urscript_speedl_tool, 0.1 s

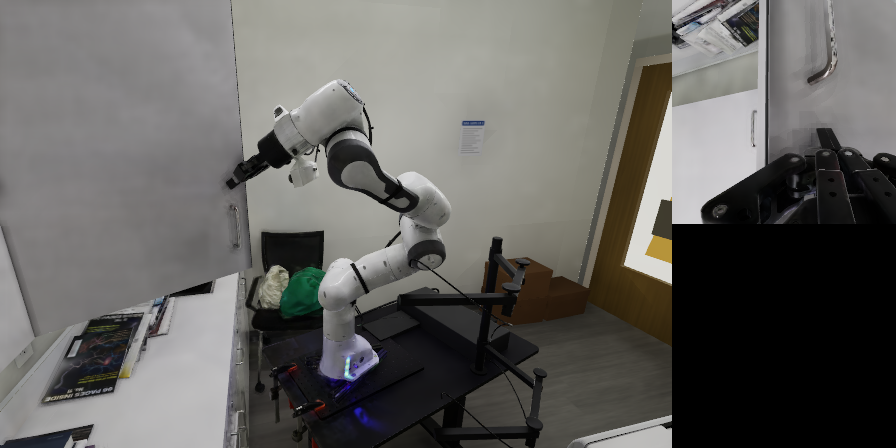R -243 143 788, -80 58 17, -22 -1 -98, 0. Camera 857, 0 29 96, 100 0 0

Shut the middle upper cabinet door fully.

speedl(in_tool([-0.131, -0.120, 0.191, -0.17, -0.01, -0.10]), a=5)
rq_move(255)
